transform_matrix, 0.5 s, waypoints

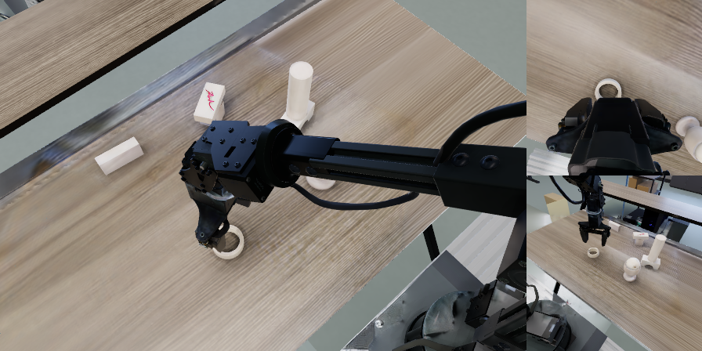R 270 96 69, 1 0 -100, 38 -93 0, 55. Camera 95 192 554, 35 -30 -89, -66 -75 0
matrix: 0.926 0.379 0.010 0.270 0.378 -0.926 0.003 0.096 0.011 0.001 -1.000 0.069; gripper: 0.055

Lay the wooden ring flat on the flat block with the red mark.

matrix: 0.919 0.395 -0.003 0.266 0.395 -0.919 0.005 0.104 0.000 -0.006 -1.000 0.017; gripper: 0.056
